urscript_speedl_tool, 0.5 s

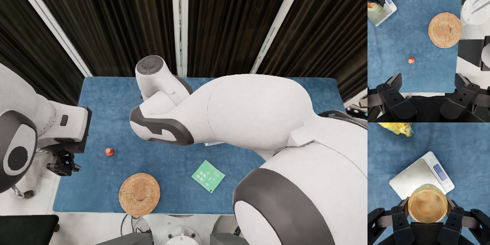R -88 754 346, 0 100 1, 0 1 -100, 53. L -272 535 155, 2 100 -1, -1 -1 -100, 85. Camera 843, -1 92 40, 100 1 0

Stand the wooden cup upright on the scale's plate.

speedl(in_tool([0.009, -0.028, 0.049, 0.00, 0.00, 0.00]), a=5) # right
rq_move(214) # right
speedl(in_tool([0.000, 0.000, 0.000, 0.00, 0.00, 0.00]), a=5) # left
rq_move(0) # left
